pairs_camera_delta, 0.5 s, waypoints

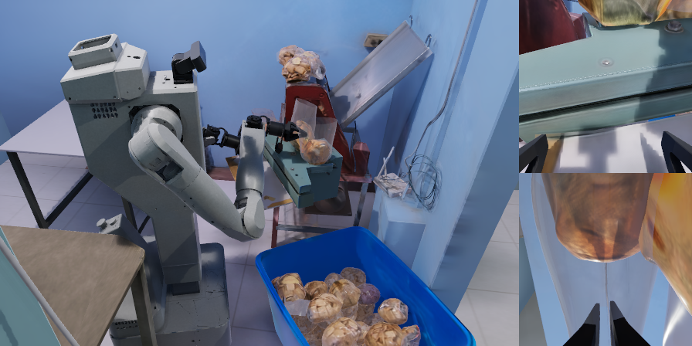R 181 -158 1561, 98 19 1, 10 -61 79, 8. L -15 -110 1721, 92 25 31, 12 58 -81, 89. Camera 952, 0 -83 -56

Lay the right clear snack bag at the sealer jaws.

R: position x=+9 y=-39 z=-60 rotation rx=+1.8 ry=-2.0 rz=-5.6 grip=-4
